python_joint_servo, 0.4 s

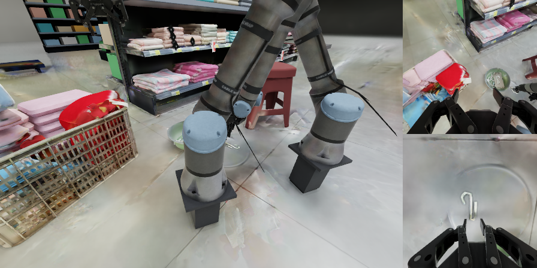R joints -45 -124 -132 -14 90 195, 398 -39 63, 0 -1 -100, -50 86 -1, 38. L joints -24 -66 -104 -88 63 62, 381 471 607, 49 -1 -87, 0 -100 2, 87. Camera -355 377 632, 80 -27 -54, -31 -95 0
right.servo_j([-0.779, -2.162, -2.304, -0.251, 1.566, 3.400])
right.gripper.move(0.038)
left.servo_j([-0.421, -1.146, -1.809, -1.544, 1.102, 1.083])
left.gripper.move(0.087)

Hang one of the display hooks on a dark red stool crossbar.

right.servo_j([-0.777, -2.185, -2.301, -0.230, 1.567, 3.403])
